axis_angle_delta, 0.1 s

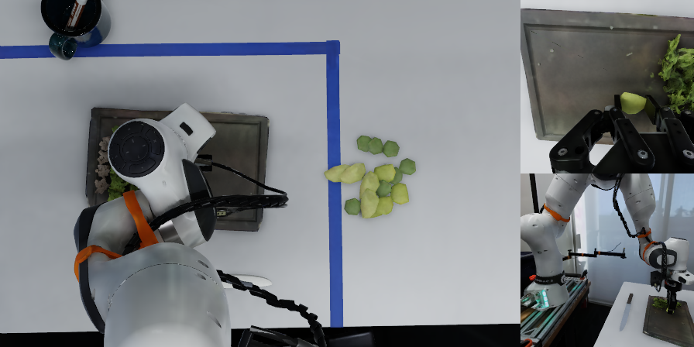R 557 96 47, 2 -1 -100, 15 99 0, 38. Camera 450 -32 1117, 7 -1 -100, -15 -99 0

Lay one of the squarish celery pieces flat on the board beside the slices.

position: 0.8 1.1 -1.1; rotation: 0.09 0.33 -0.94 3.1; gripper: 0.0
